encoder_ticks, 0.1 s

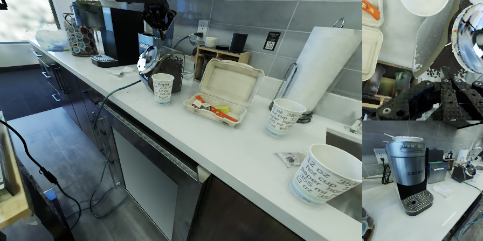R joints -29 3 6 -114 25 138 -59, 630 -210 248, 47 13 -87, -33 94 -3, 0. Camera 206 -686 302, 64 53 -56, 68 -73 9
1721,2080,2118,746,2333,3622,1373,0

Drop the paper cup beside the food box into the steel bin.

1702,2099,2101,754,2330,3583,1319,0
